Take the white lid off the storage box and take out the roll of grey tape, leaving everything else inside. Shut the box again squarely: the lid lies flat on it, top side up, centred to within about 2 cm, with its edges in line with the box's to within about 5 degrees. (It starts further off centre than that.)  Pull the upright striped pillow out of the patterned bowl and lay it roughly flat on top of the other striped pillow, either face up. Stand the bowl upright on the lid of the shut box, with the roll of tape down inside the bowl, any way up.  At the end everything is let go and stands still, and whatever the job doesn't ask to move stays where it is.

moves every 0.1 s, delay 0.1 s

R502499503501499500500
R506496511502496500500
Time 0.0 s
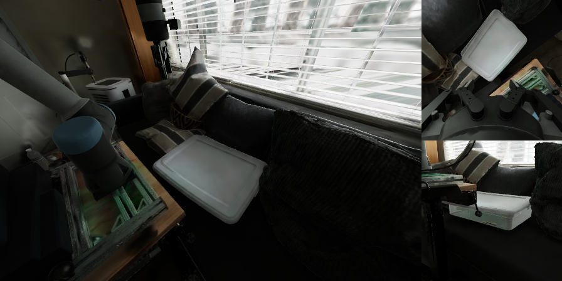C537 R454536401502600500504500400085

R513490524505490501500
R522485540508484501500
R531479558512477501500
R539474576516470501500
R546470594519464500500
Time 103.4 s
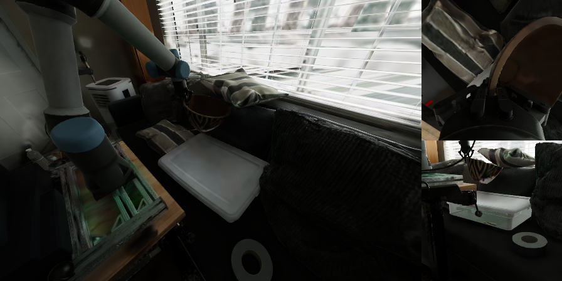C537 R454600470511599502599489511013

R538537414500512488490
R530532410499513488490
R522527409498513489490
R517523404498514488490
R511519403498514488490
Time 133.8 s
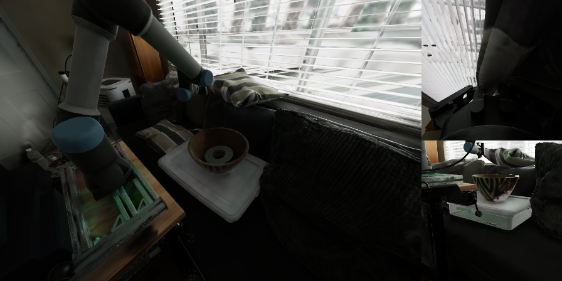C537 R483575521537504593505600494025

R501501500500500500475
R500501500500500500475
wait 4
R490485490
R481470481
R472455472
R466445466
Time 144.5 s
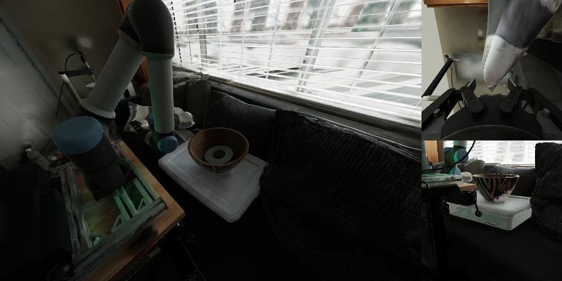C537 R375614438417498555498600501076

R532459486
R532447489
R530438492
R528433494
R520447496
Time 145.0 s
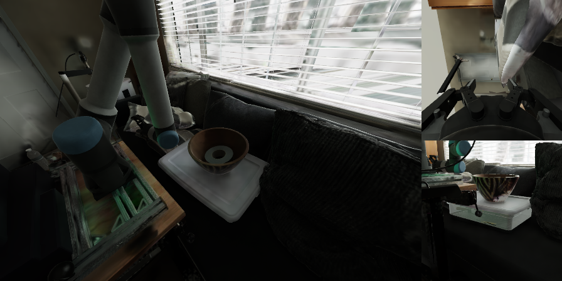C537 R383602434417498555498600502076

R514463498
R508479499
R504490499
R503495500
R502498500
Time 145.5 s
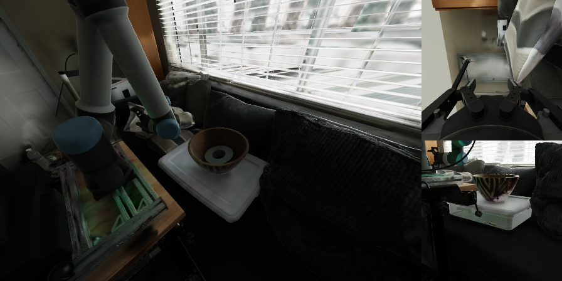C537 R387591433417497555498600502076

hold
hold
hold
hold
hold
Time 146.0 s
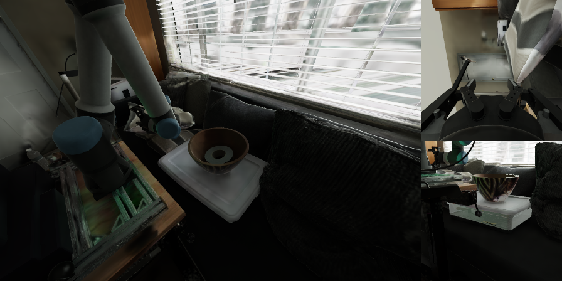C537 R388590433417498555498600502076

hold
hold
hold
hold
hold
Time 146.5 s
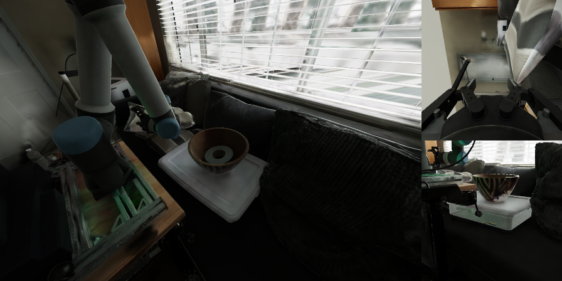C537 R388591433417498555499600502076

hold
hold
hold
hold
hold
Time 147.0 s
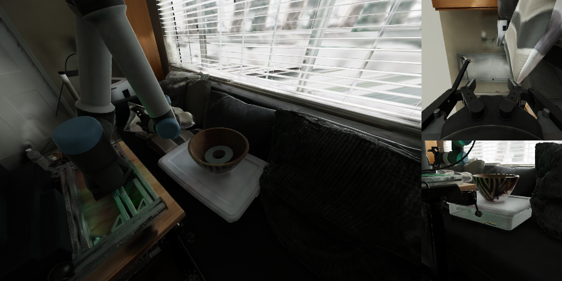C537 R388591433417498555498600502076

done
